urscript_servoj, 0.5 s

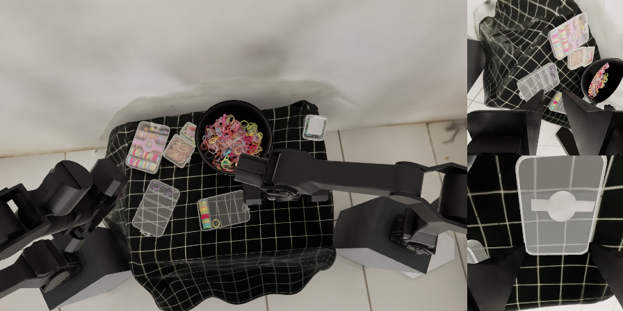R joints 8 106 66 -54 2 71, 118 -124 8, 0 -8 -100, -5 -100 8, 78. L joints 8 49 47 -62 0 -96, 118 237 142, 27 -36 -89, 60 -66 45, 24. Camera -2 6 829, 27 -2 -96, -9 -100 0
servoj([0.1314, 1.8482, 1.1476, -0.9447, 0.0294, 1.2319]) # right
rq_move(23) # right
servoj([0.1428, 0.8483, 0.8213, -1.0749, -0.0025, -1.6688]) # left
rq_move(184) # left

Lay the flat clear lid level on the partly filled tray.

servoj([0.1330, 1.8370, 1.1795, -0.9991, 0.0310, 1.2347]) # right
rq_move(42) # right
